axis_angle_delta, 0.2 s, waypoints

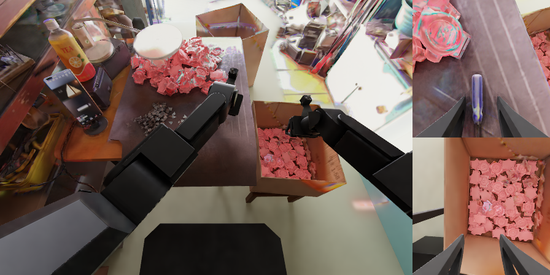R 586 -302 331, 32 12 -94, 2 -99 -12, 44. L 650 -49 401, 46 -17 -87, -34 -94 1, 39. Base. Camera 218 25 921, 50 0 -86, 0 -100 0

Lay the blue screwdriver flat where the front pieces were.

right position: -0.1 0.0 -0.1; gripper: 4.5
left position: 0.1 0.2 0.0; rotation: 0.81 -0.31 0.50 0.1; gripper: 4.0
base: 0.0 0.0 0.0
